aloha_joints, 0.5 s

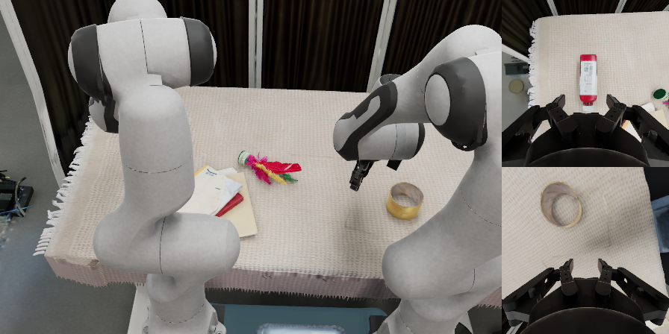R joints 17 -5 -3 -159 8 159 79, 394 -152 107, 7 7 -100, -89 46 -3, 52. L joints 0 11 18 -136 -29 161 0, 536 434 138, 31 -1 -95, -3 -100 0, 85. Camera -516 67 1098, 68 5 -73, 7 -100 0
[-0.003, 0.186, 0.315, -2.381, -0.514, 2.817, 0.008, 1.00, 0.300, -0.089, -0.058, -2.776, 0.132, 2.770, 1.374, 0.61]

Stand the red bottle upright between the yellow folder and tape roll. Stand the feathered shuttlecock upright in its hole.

[-0.003, 0.186, 0.315, -2.381, -0.514, 2.817, 0.008, 1.00, 0.370, 0.029, 0.011, -2.618, 0.235, 2.748, 1.439, 0.68]
